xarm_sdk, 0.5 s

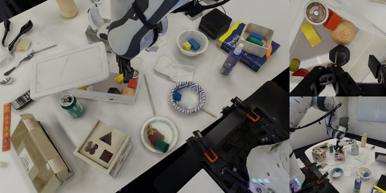R 563 127 146, -9 18 -98, -95 29 14, 50. Camera 171 345 830, 35 -29 -89, -64 -77 0
arm.set_servo_cartesian([563.2, 126.9, 145.9, 171.7, 8.3, -108.1])
arm.set_gripper_position(489)

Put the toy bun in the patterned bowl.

arm.set_servo_cartesian([568.8, 123.4, 138.6, 171.5, 6.3, -108.7])
arm.set_gripper_position(486)
